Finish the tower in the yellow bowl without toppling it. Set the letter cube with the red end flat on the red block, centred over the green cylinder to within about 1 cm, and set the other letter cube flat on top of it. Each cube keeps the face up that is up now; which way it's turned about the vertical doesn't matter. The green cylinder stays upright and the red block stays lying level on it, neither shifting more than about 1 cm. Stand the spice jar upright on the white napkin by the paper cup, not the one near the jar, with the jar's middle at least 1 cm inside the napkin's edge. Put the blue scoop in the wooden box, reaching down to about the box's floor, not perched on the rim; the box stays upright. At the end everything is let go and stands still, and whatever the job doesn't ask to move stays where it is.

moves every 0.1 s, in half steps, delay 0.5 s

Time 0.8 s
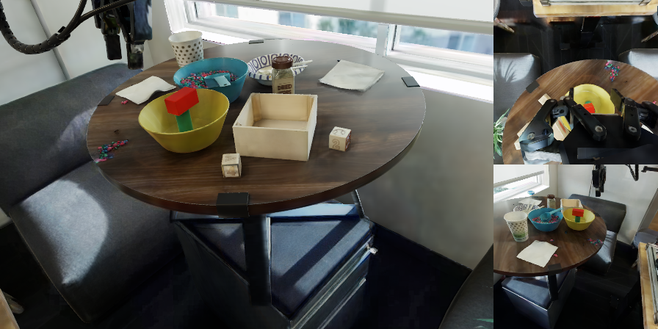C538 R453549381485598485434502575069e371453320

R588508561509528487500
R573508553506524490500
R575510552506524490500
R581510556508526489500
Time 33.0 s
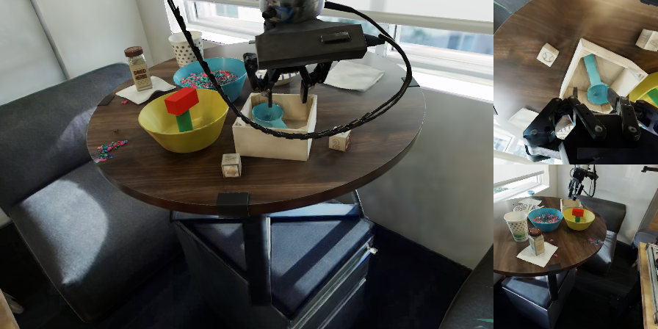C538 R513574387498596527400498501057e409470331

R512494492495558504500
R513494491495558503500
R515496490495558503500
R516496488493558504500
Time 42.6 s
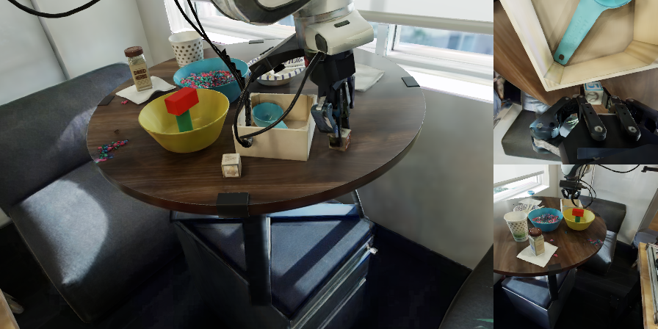C538 R535591378515599491553500585030e416488352

hold
hold
hold
hold
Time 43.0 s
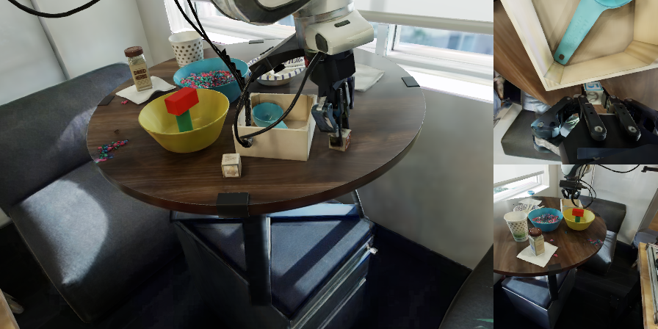C538 R535591378515599491552500585030e416488352

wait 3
R497468499
R497438499
R496400500500496500490
R491370500500490500490
R470380502498476501490
R447402501496464500490
R422436505494456501490
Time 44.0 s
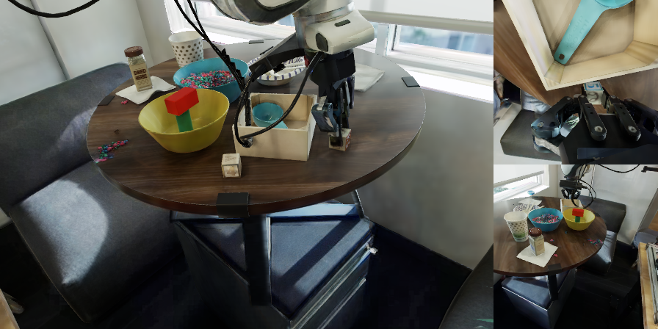C538 R535588378515599492551499586030e415486351

R404462509494450501490
R394476512496448500490
R394480512497448499490
R393480510497448499490
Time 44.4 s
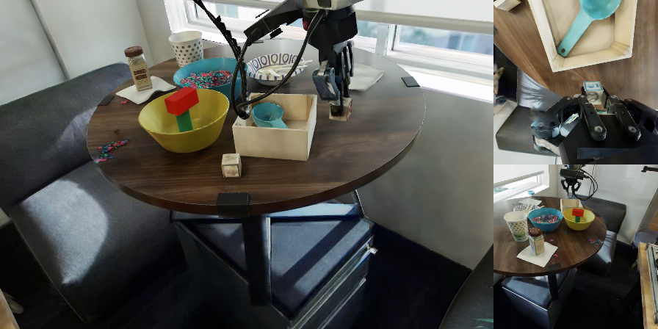C538 R533571381516599495540498591030e410479348

R394480507499446498490
R394478507498446496490
R396478506498446496490
R397478508500446496490
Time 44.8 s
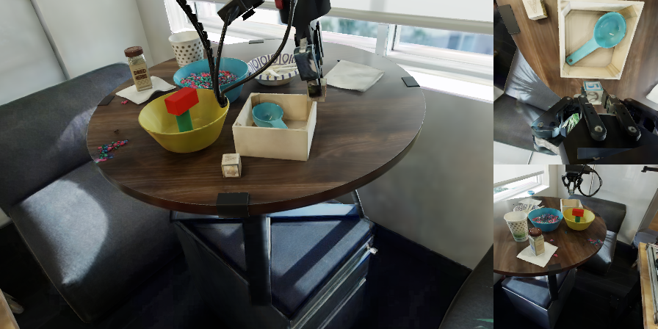C538 R520568385516599498515500599030e402470343

R398478510500446496490
R399480507500448496490
R402480508500448496490
R402480508500448496490
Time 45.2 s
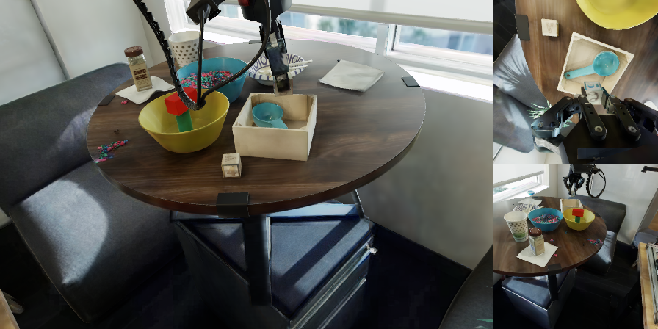C538 R508566388515599502491500600030e394464338

R404480509500446496490
R404482509500446496490
R406482508500448496490
R435486503499464494490
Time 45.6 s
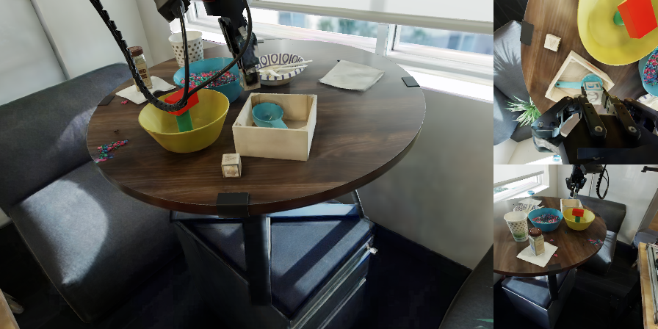C538 R492563392514599507461499592030e385458331

R441488502499468494490
R447492501499468494490
R450494502500470496490
R464496500500476496490
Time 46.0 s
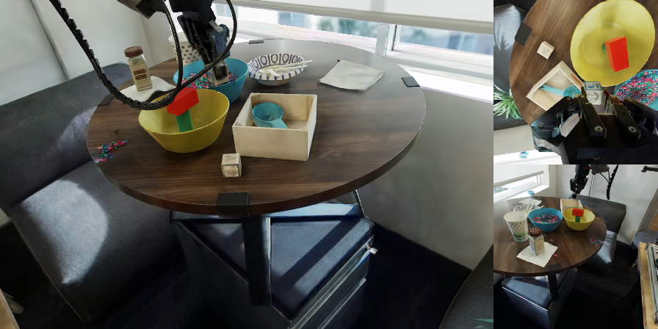C538 R479561395511599511440498580030e379455326

R470502499500482496490
R477506498500486496490
R478510500500488496490
R480510501500490496490
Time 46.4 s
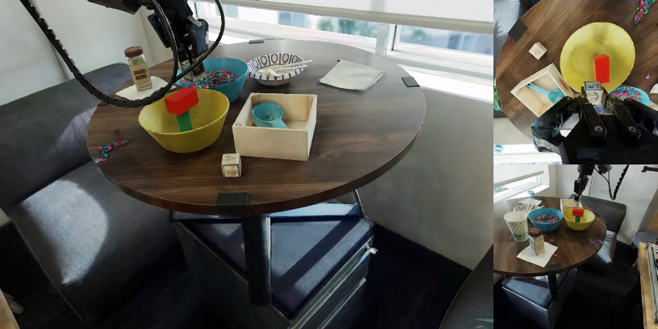C538 R469559397510599513427499568030e374453321

R483508502501492497490
R485506501501492497490
R487506500501492497490
R488504499503494496490
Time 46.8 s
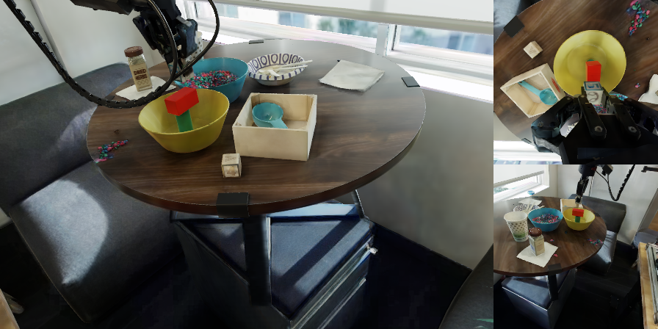C538 R466560398509599513422499562030e372453320

R493502499503496496490
R496500500
hold
hold
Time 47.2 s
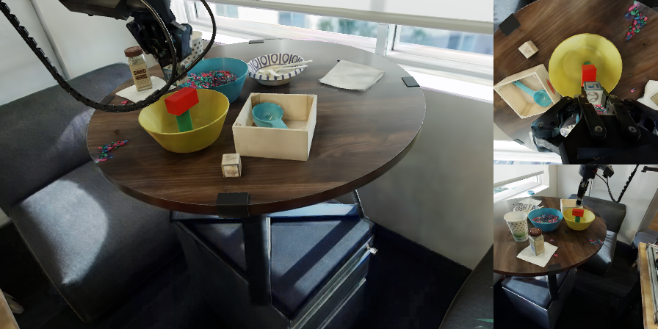C538 R463562398508599513419499558030e372452319

hold
hold
hold
hold
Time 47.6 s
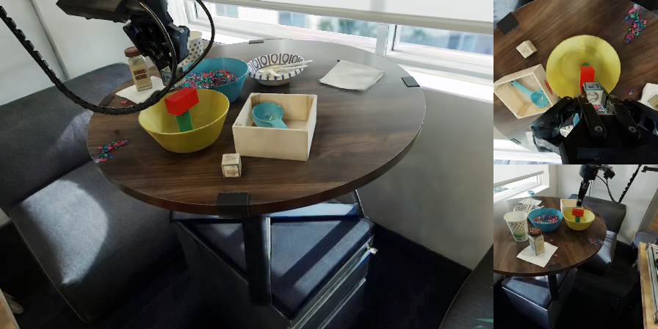C538 R462562398508599513418499557030e371452319

R503500496
R503500496
R503500496
hold
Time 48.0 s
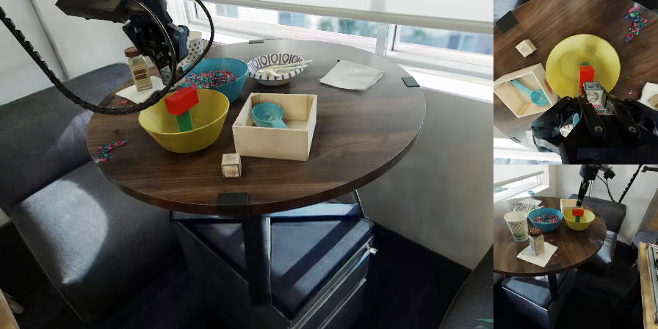C538 R462562399509599514418499557030e371452318

hold
hold
R502508499
R502514499
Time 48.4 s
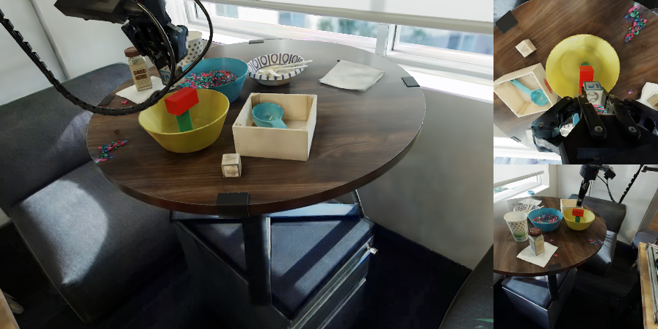C538 R462562398509598515418499557030e371452318

R500518500
R503522501
R504524503
R505524502
R506522504
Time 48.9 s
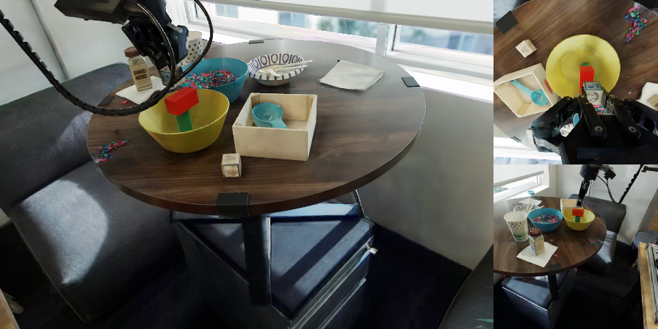C538 R461562398509598515418499557030e371452318

R506520504
R506516504
R506512504
R506510504
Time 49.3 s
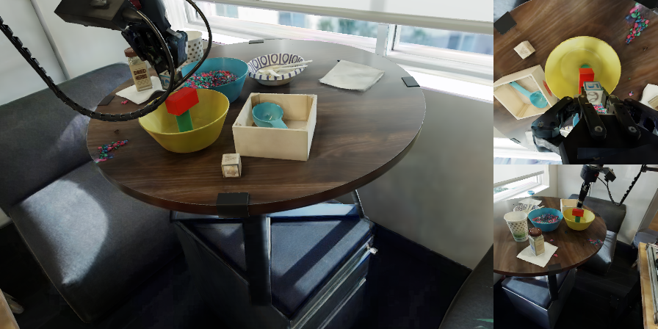C538 R461564398510598515418499557030e371452318

R507508505
R506508504
R504504505
R504502505
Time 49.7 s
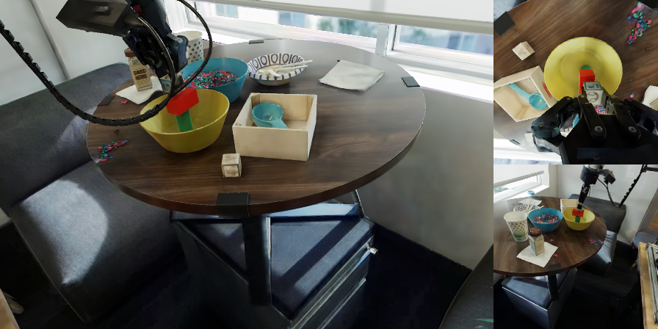C538 R461566398510598515418500557030e372452319

R504498505
R504496505
R502498504
hold
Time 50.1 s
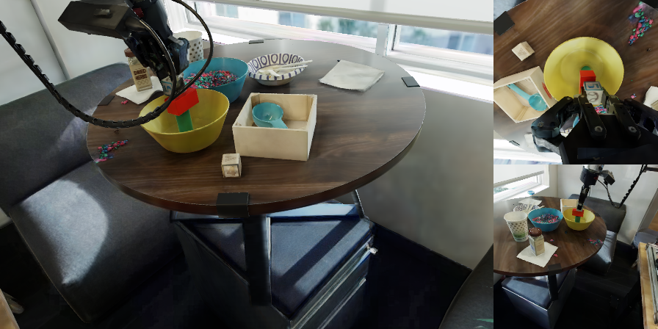C538 R461567398510599514418500557030e372453319

hold
hold
hold
hold
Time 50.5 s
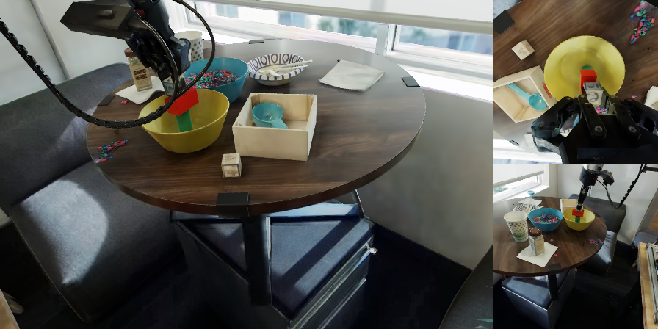C538 R462567398510598514418500557030e372453320

hold
R497500499498500501522
R497502499498500501522
R499500498498500501522
R499500498498500501515
